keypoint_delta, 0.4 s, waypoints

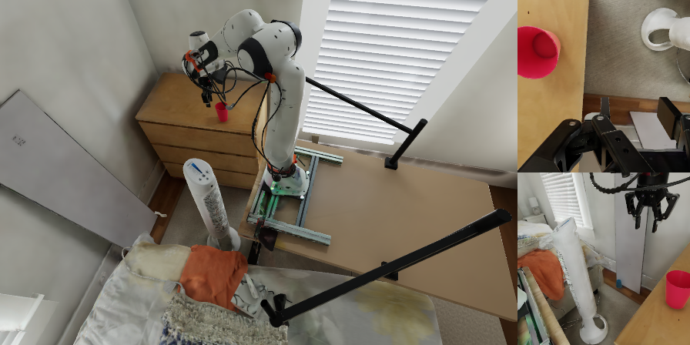R -261 861 1022, -2 100 -8, -7 -8 -99, 49. Camera 1097, 0 83 56, 100 0 0

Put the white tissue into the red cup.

R475400340474498510532504508
